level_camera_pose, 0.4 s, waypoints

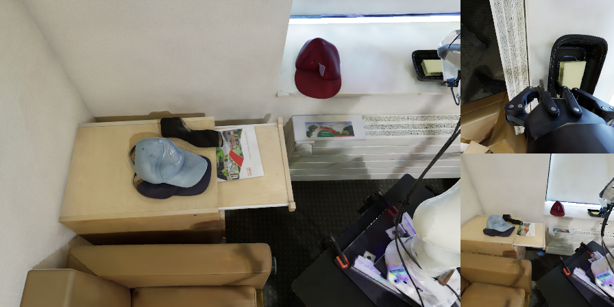R 842 1120 904, 0 97 24, 4 -24 97, 36. Camera 1196, 0 89 46, 100 0 0
R711780476500597524504476597036

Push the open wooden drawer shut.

R710748461499600508497492600036
